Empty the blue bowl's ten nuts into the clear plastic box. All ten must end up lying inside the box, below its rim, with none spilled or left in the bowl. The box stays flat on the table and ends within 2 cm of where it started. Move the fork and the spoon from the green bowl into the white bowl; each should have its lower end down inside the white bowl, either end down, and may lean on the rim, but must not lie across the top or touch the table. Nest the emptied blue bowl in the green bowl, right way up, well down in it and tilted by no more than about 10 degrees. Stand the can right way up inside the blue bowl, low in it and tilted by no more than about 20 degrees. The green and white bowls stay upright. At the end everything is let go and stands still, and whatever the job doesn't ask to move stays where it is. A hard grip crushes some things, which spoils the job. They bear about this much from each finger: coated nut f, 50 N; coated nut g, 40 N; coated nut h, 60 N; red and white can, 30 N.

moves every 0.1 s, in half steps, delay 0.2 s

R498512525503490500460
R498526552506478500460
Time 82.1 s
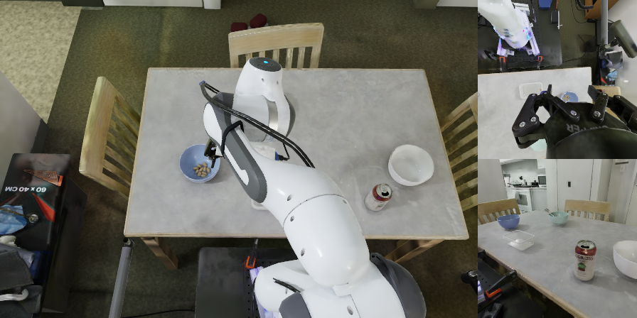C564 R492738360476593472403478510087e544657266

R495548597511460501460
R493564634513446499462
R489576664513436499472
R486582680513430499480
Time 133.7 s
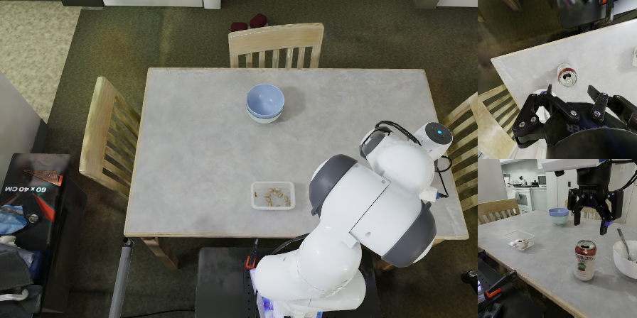C564 R623794375500600501403500525087e557657307

R499526498500484500500
R498554494500468500500
R498580491497468500500
R501598492496474498500
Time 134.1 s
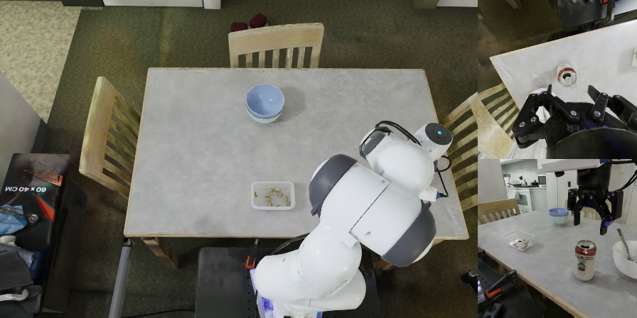C564 R622795375500600502402500521087e557657308

R502600496496484498500
R502598499496490498500
R504570499496496498500
R506542500
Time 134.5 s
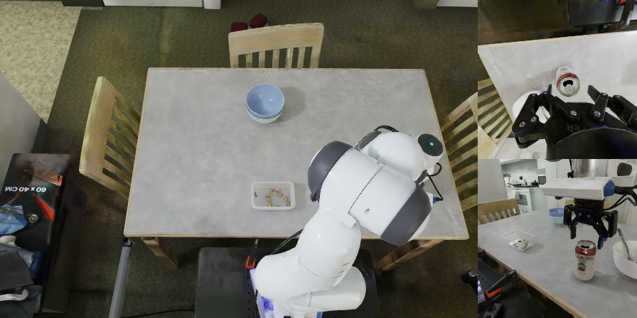C564 R621807374500600502400500509087e558660317

R508516506
R508502509
R508498512
R505498509
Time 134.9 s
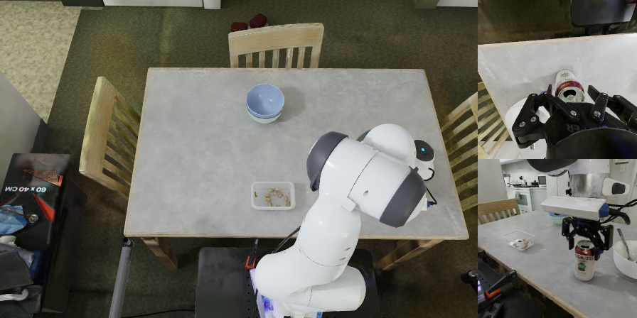C564 R621814373501600500400501508087e558663324

R501500504500500503476
R497502500498500501476
R496504498497500503480
R495504497497500503489
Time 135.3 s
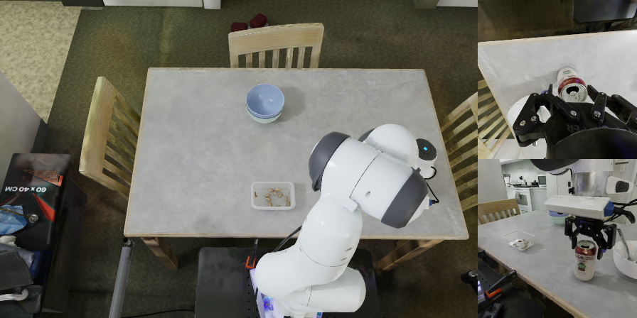C564 R623813374501600501400501508079e559663324

R496504498
R496504495
R496504495
R496504495
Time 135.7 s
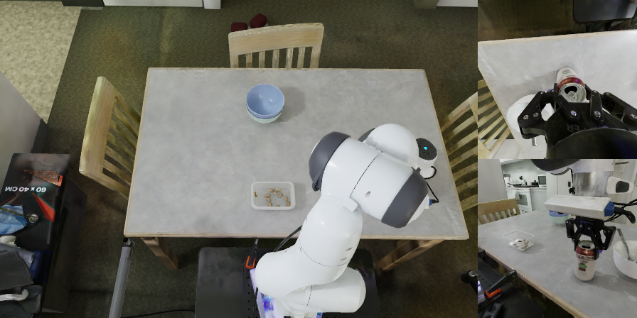C564 R622813375501600501400501508064e559663324

R496504495
R498504494
R498504494
R498504494
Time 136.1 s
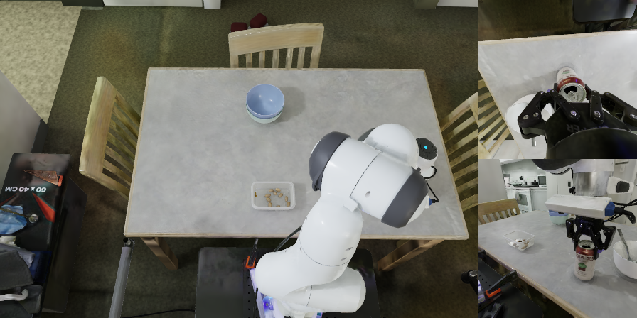C564 R622813375500600501400500508064e559663324

R498476494
R499448496
R497426497
R498406504
R496416511509500498500
R495434512510502499500
